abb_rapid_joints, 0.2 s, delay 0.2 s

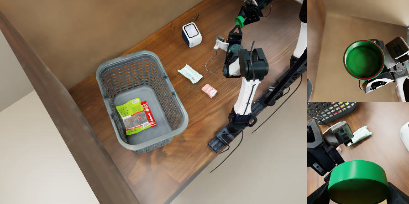R joints -11 112 94 -81 -63 -71, 372 -167 219, 10 89 -45, 85 -31 -43, 65. L joints -39 112 39 78 19 -103, 339 -98 197, 53 -84 10, 11 18 98, 99. Camera -71 844 1190, 35 -30 -89, -65 -76 0
T_ROB_R: MoveAbsJ [-10.5,111.8,94.0,-80.6,-62.9,-71.0], vmax, fine, tool0;
T_ROB_R: g_MoveTo 65.0;
T_ROB_L: MoveAbsJ [-39.2,112.0,38.7,78.4,18.8,-103.0], vmax, fine, tool0;
T_ROB_L: g_MoveTo 98.9;

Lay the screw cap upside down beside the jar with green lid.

T_ROB_R: g_MoveTo 54.0;
T_ROB_L: MoveAbsJ [-39.1,112.5,40.5,78.8,19.5,-102.9], vmax, fine, tool0;
T_ROB_L: g_MoveTo 99.6;
